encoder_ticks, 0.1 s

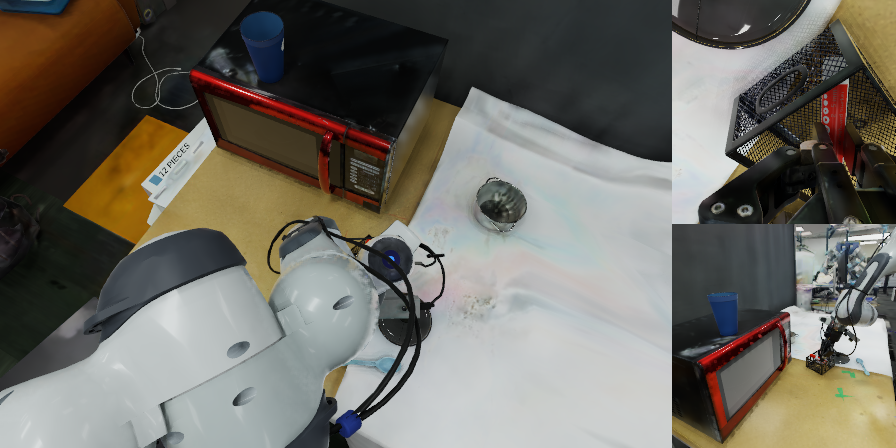R joints -35 58 23 -111 -5 175 -62, 620 -77 49, 25 23 -94, -66 75 1, 16. Camera 288 -253 966, 36 30 -89, 64 -77 0
1651,2711,2309,787,1995,4045,1345,16

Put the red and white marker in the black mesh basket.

1657,2713,2304,793,1991,4043,1357,0
